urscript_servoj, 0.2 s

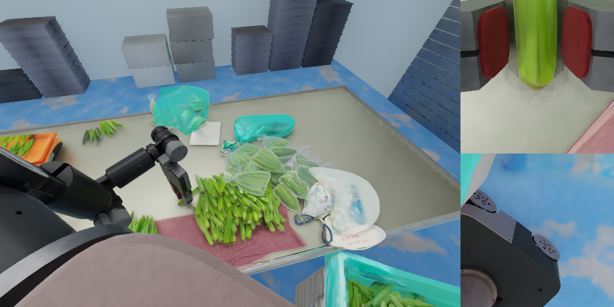R joints -108 88 -69 134 10 -117 -144, 143 -562 67, 0 0 -100, -79 -61 0, 106. L joints -101 -80 108 -89 -13 96 -4, 357 471 13, 0 0 -100, -28 -96 0, 33. Torso joints 206. Base. Head 30 48. Camera 66 41 862, 57 34 -75, 51 -86 -1
servoj([-1.8829, 1.5305, -1.1996, 2.3345, 0.1723, -2.0466, -2.5179]) # right
rq_move(0) # right
servoj([-1.7542, -1.3963, 1.8909, -1.5565, -0.2284, 1.6759, -0.0656]) # left
rq_move(175) # left
set_torso([0.206])
set_base([0.000, 0.000, 0.0000])
set_head([0.5252, 0.8394])

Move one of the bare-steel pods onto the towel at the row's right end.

servoj([-1.7542, -1.3963, 1.8919, -1.5428, -0.2277, 1.6624, -0.0655]) # left
rq_move(187) # left
set_base([0.000, 0.000, 0.0003])
